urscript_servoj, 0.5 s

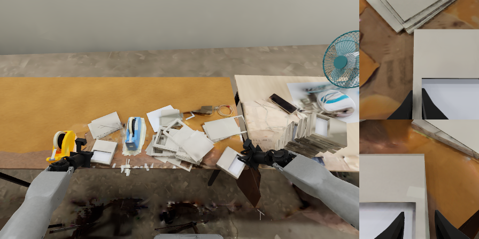R joints -13 -50 50 81 -28 -13 25, 509 -249 36, 39 54 -75, 81 -59 -1, 35. L joints -6 39 -6 -67 27 19 19, 525 528 16, 66 -10 -75, -16 -99 0, 9. Torso joints -37. Base. Head 0 56. Camera 159 61 887, 56 0 -83, 0 -100 0
servoj([-0.2231, -0.8705, 0.8654, 1.4125, -0.4913, -0.2220, 0.4319]) # right
rq_move(156) # right
servoj([-0.0988, 0.6796, -0.1079, -1.1772, 0.4794, 0.3371, 0.3240]) # left
rq_move(229) # left
set_torso([-0.037])
set_base([0.000, 0.000, 0.0000])
set_head([0.0000, 0.9799])

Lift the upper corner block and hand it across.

rq_move(163) # right
servoj([-0.0937, 0.6813, -0.1110, -1.1752, 0.4775, 0.3428, 0.3269]) # left
rq_move(255) # left
set_base([0.000, 0.000, 0.0001])
